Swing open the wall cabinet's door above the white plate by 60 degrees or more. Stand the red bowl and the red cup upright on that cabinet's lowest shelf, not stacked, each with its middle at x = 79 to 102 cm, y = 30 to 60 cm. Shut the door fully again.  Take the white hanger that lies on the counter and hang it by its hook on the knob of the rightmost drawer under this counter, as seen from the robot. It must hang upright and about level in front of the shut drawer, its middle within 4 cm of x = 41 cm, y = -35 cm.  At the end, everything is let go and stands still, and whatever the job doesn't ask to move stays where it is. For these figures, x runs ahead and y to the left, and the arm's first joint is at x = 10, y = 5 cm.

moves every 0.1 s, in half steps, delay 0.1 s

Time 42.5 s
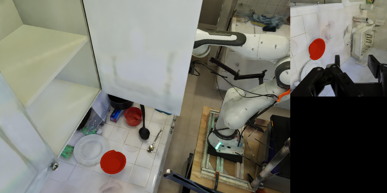C548 R529698432461560430480421442047e659645421

R491566534534524498500
R495556527528522498500
R494560528531524498500
R492564535534526498500
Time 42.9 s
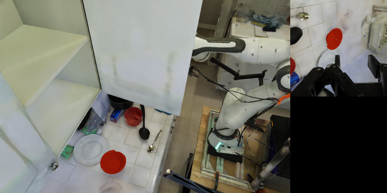C548 R526707438456571444474431433047e659645418

R494556528528522498500
R495560532531524498500
R492566538534526498500
R495556532528524498500
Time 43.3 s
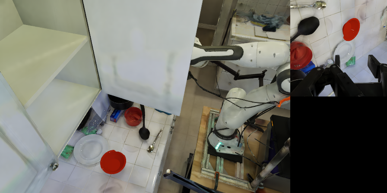C548 R523715445453578460466442426047e658645414

R495560535531524498500
R492566544537526498500
R495554535530522499500
R494560537533524496500
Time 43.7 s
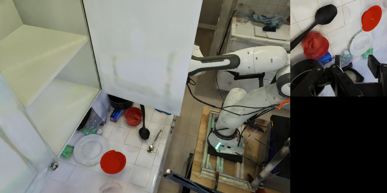C548 R520724451450584478457455422047e655645411

R491562542537526498500
R488568551542530498500
R488572551545532498500
R486570549547532499500
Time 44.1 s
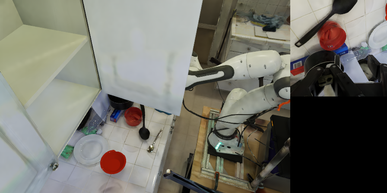C548 R517734459450587504446472421047e648644406

R484568546548532501500
R477562536545532504500
R471560531545532506500
R460556519544532511500
